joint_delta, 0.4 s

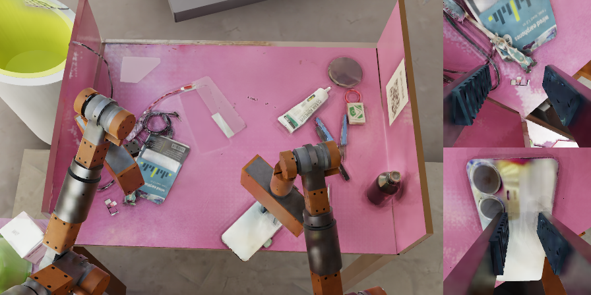R joints 128 -105 -101 -88 -6 128 59, 393 -120 31, -1 1 -100, -70 -71 0, 27. L joints -121 -107 116 -98 -5 136 18, 453 197 86, -8 -3 -100, -79 -61 9, 51. Camera 73 -18 1166, 38 1 -92, 2 -100 0

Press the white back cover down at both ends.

R516524533508497497467499 L500500500500500500500501
